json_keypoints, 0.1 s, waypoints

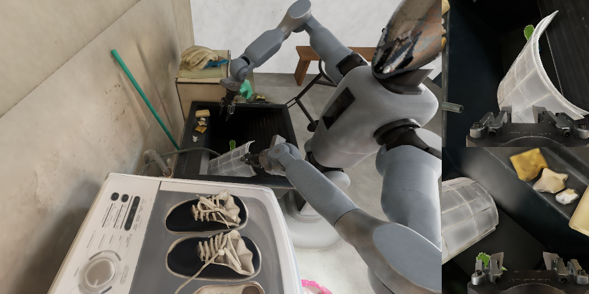R 529 -281 277, 25 18 -95, 67 -74 4, 58. L 417 41 291, 38 -45 -81, -86 15 -49, 30. Camera 502 524 1015, 3 -62 -79, -100 -5 0
{"right": {"points": [499.3, -302.5, 391.1, 503.1, -252.4, 275.4, 555.1, -310.2, 278.2]}, "left": {"points": [371.2, 95.5, 387.4, 395.7, 44.9, 278.5, 438.5, 37.3, 303.1]}}

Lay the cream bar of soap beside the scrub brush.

{"right": {"points": [543.8, -315.4, 436.9, 565.5, -264.5, 323.4, 602.5, -333.5, 326.7]}, "left": {"points": [371.4, 96.2, 387.1, 395.9, 45.1, 278.4, 438.3, 37.4, 303.0]}}
